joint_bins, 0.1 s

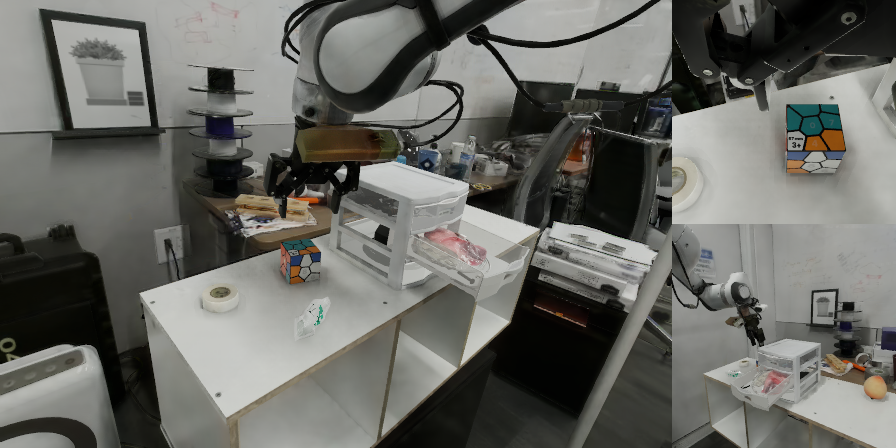R joints 20 38 -3 -84 -7 133 37, 732 208 132, 19 -5 -98, -25 -97 0, 88. Camera 267 538 362, 70 -59 -39, -62 -78 8

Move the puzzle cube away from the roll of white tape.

done
